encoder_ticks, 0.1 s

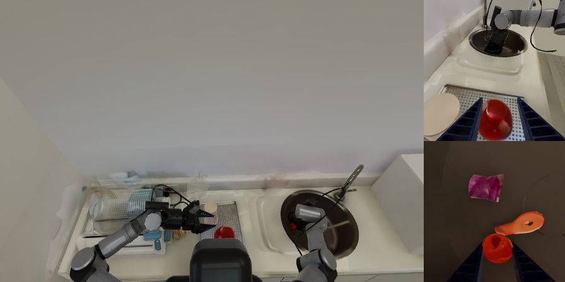R joints -42 -49 17 -44 -57 65 -56, 453 -473 -114, 26 -4 -96, -70 -69 -16, 37. L joints -49 71 -41 -117 124 37 134, 356 -2 204, 11 -93 -35, -98 -17 13, 49. Camera -86 -21 1191, 69 1 -72, -2 -100 -3
1573,1494,2238,1542,1396,2792,1406,37,1496,2852,1584,721,3460,2463,3576,49

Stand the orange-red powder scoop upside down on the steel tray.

1569,1494,2238,1548,1395,2793,1397,0,1496,2852,1584,721,3460,2463,3576,48
